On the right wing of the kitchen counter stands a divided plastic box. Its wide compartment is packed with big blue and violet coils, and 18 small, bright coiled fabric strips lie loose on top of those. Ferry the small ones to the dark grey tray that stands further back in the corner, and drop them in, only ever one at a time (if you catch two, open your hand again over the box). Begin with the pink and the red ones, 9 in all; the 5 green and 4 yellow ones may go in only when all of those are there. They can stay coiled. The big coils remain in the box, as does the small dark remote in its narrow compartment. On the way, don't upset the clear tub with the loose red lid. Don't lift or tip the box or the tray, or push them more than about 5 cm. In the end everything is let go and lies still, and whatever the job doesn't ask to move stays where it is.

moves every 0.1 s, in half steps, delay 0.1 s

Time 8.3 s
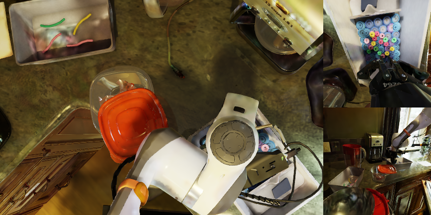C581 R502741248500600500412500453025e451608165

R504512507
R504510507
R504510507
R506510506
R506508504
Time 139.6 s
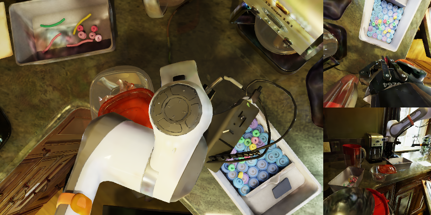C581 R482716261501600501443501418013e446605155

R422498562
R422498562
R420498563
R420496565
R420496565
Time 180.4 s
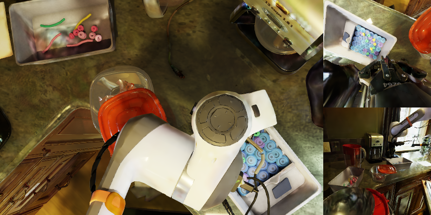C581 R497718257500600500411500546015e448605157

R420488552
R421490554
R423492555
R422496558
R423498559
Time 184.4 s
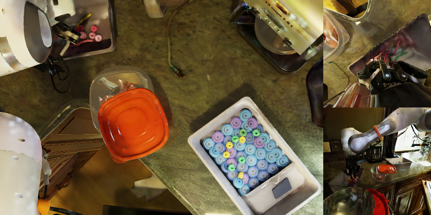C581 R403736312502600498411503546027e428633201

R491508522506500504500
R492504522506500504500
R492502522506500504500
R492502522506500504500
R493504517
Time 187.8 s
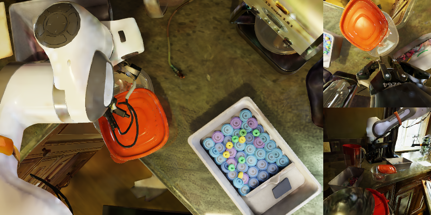C581 R444716287501600499412501547029e441611174

R575496414
R575496414
R573498415
R573498417
R571498417
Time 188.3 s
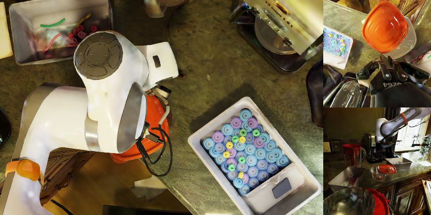C581 R460716275501600498412502547029e443607165

R571496417
R572496419
R570496420
R570498420
R570498420
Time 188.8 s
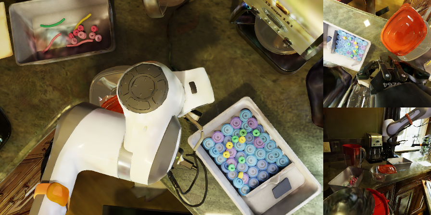C581 R475716264500600498412501547029e445605157

R572498419
R573498421
R573500421
R573500423
R573500423
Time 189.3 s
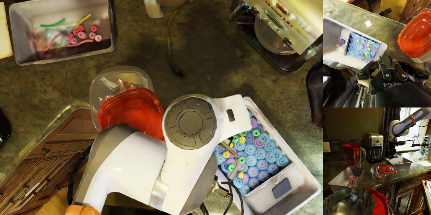C581 R489716252499600499412500548029e446604151

R573506423
R568512427
R559516432
R546516442
R533522453
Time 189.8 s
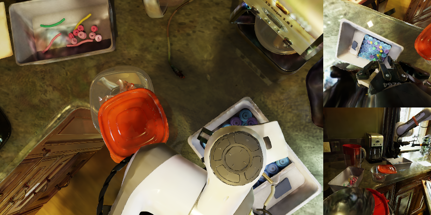C581 R503717242499600499412499548029e448603147

R523524461
R516526467
R514526472
R513526475
R513524477
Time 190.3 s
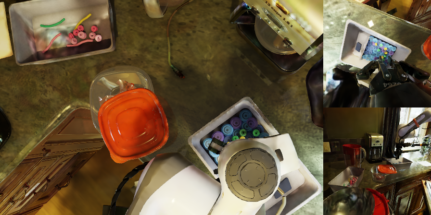C581 R507720238499600500412499548029e448603147

R514524478
R514524478
R512524479
R509518482
R506514485
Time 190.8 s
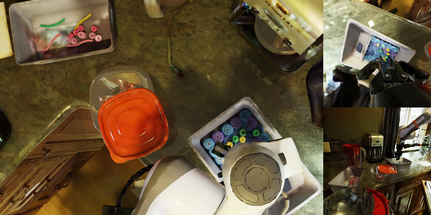C581 R509724236499600500412499548029e449604148

R504510486
R504508486
R504508486
R504508486
R503506489
R501504491
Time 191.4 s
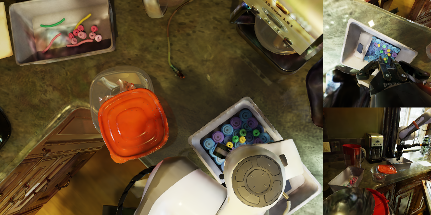C581 R510725235499600500412500547029e449604148

R498500494
hold
R497496499
R498496501
R498496501
R498496501
hold
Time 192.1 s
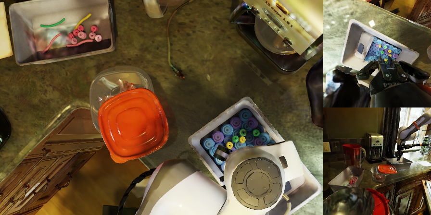C581 R510725234500600500411500546029e449604148

hold
hold
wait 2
R501530502
R501560504
R502570506
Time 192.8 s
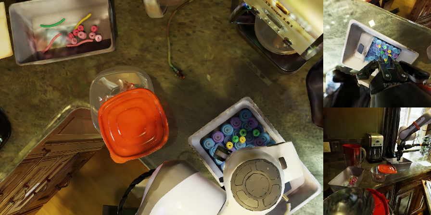C581 R510726234500600500411500546029e449604148

R503580508
R504582511
R504570513
R504558513
R504544513
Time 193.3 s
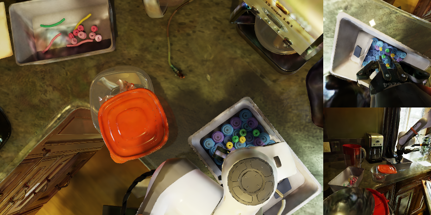C581 R510738233501600499411501545029e451605154

R502534512
R502530512
R501528510
R501524510
R501520510
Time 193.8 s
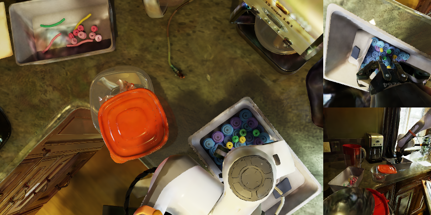C581 R510742234501600499411501545029e453606158

R501516510501502502471
R501512510501502502470
R501512510501502502474
R501510508501502502483
R501510508501502502487
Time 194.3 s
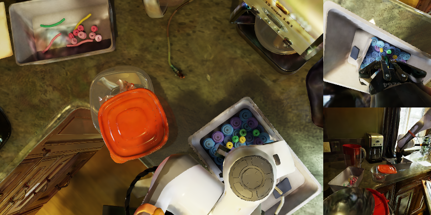C581 R510743234500600500411500546013e453606159

R502510506500500500487
R502510506500500500487
R502510506
R502510506
R502510506
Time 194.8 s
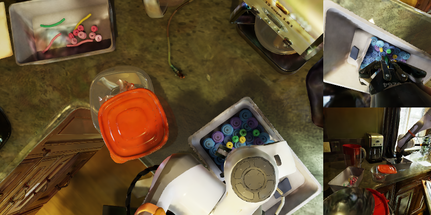C581 R510743234500600501411499546013e453606159

R501510504
R499470503
R499430503
R493396517
R488368527
R480364549
R477372563495504497490
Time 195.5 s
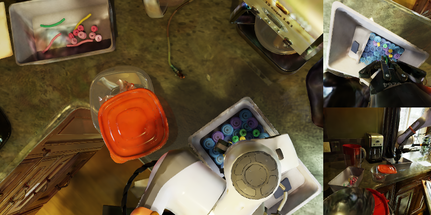C581 R510735238499600502411498545013e452605155

R481412544493504498490
R492448520491504497490
R501474496491504497490
R508486485491506497490
R507488483491506497490
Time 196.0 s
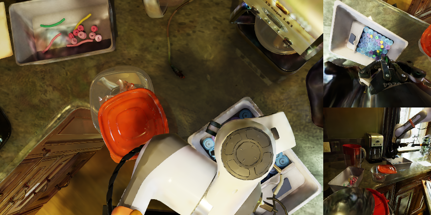C581 R506721248499600504410497544013e450604153

R508488485491506497490
R507488489493504498490
R504488494
R503492497
R501496497
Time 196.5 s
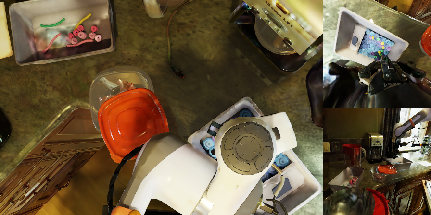C581 R507720246500600500411500546013e450604153

hold
hold
hold
R476492516
R452482533
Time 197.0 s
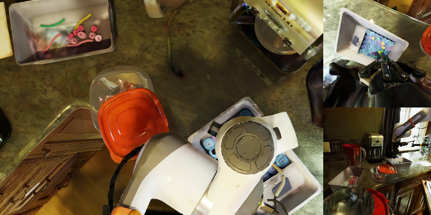C581 R507719246500600499411500546013e449604153

R441476543
R431478552
R426484556
R422490558
R421496560
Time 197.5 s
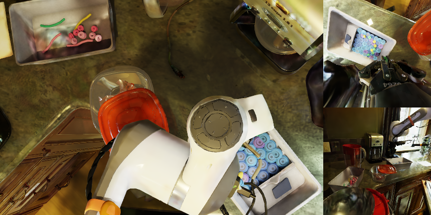C581 R496716254501600500411501546013e448604154

R422502562
R423504566
R423508568
R424508570
R422508570
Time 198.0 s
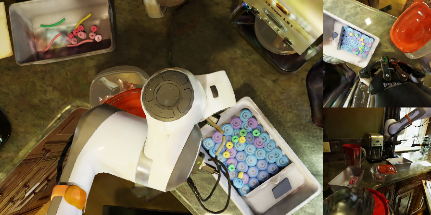C581 R483715264501600500411501546013e446605157

R422508570
R420506571
R420506571
R418506571
R417508572
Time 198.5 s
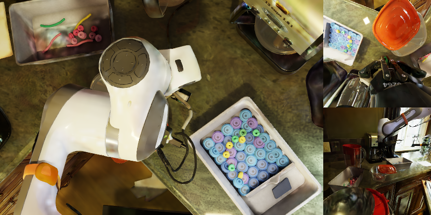C581 R467715276502600500411502545013e444607165

R417508572
R417508572
R417508572
R417508574
R417508574
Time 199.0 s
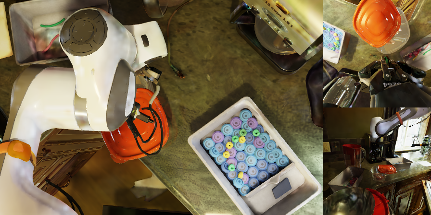C581 R452715287502600500411502545013e442610173

R415510575
R415510575
R415510575
R415510575
R415508575
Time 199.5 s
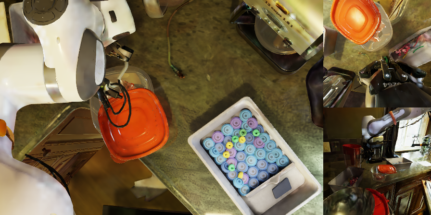C581 R438715298501600500411501546013e439615182

R416514577
R416520577
R418524576
R425544571
R430560568
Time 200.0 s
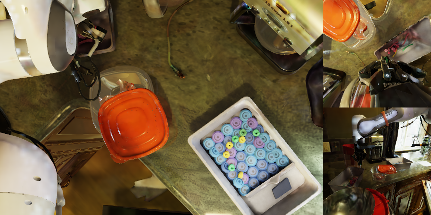C581 R423716309500600500411500546013e435623192

R438570561
R456556546
R470556535
R482550527
R484548522
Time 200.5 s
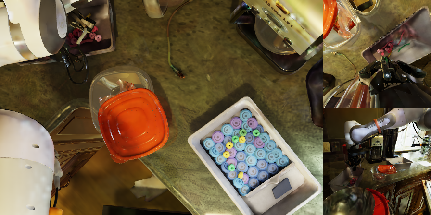C581 R415726316500600498411500546013e432631200

R486546522
R484542522
R484536522506498500490
R484532522506498500490
R484528522506498500490
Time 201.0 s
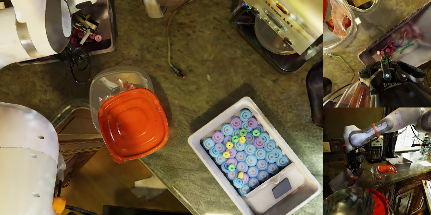C581 R414733316500600497412501547013e432634203

R486526522506500500523
R486528522506500498523
R485528520506498498522
R485522520508498499514
R485518520508498499505
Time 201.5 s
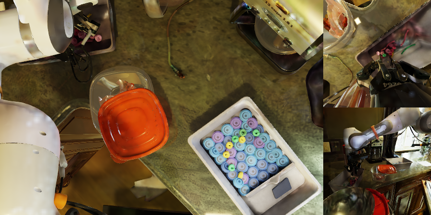C581 R414736316500600497412501547033e431636204

R487514519506498500500
R488512515506498498500
R488512515
R488512515
R492510513
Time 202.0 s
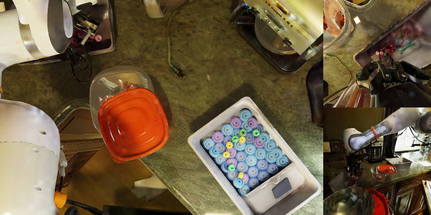C581 R413736317500600498411501546036e431636204

R497508509
R503504508
R504500505
R503498503
hold
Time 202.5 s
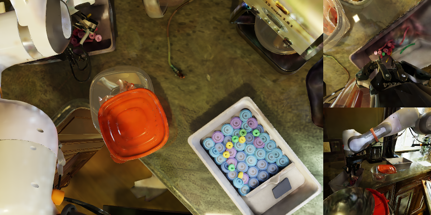C581 R412738319501600500411501546036e430637205

hold
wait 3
R503474495500500500494
R506450494500500500494
R519410481
R530378465
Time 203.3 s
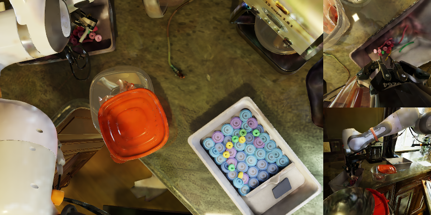C581 R413735320501600501411500546030e430636204

R548384442
R562404427
R570434413492498503500
R577464401492496503500
R577482394492494503500
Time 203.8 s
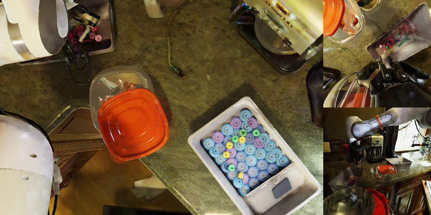C581 R422718316502600503412500548030e433627197

R574490393493494504500
R571494396497494505500
R570496399499494504500
R568496399500494506500
R567496398500494506500
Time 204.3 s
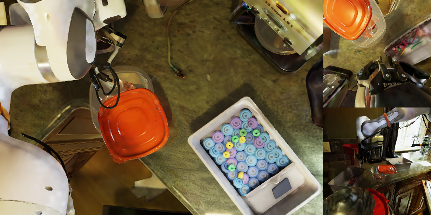C581 R437717304503600499412503548030e438619187

R566496400500496506500
R564496401503496508500
R563496403503496508500
R562496401503494508500
R561496404503494508500
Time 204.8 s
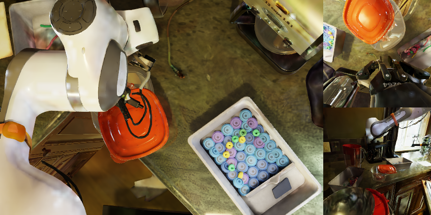C581 R452716291503600499412503548030e441613178

R559496405503494508500
R559496405503496508500
R558496407503496508500
R558498407504496507500
R558498409504494507500
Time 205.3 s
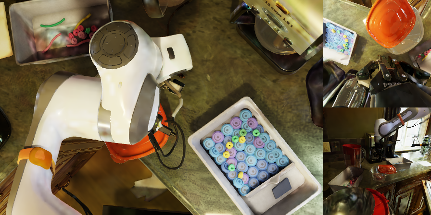C581 R467716278503600498412503548030e444608168

R556498410504494505500
R556498410504494505500
R557498411504494505500
R557498411504494505500
R559500413503494503500
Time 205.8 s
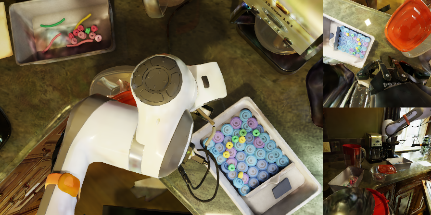C581 R480716266502600498412502548030e446606160

R559502413503494503500
R559502413505494503500
R556512416504494501500
R550518422504494501500
R540522430503494501500
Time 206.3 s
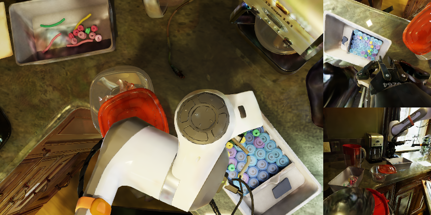C581 R495717254501600499413501549030e448604154

R528520440503492501500
R518516452503492501500
R510518461503492501500
R504518467504494501500
R501520472504494501500
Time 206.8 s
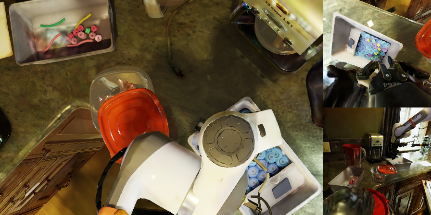C581 R501720247500600498413501549030e449604152

R499520473503494501500
R499520473503494501500
R500520475503494501500
R501522477503494501500
R499520479503494501500
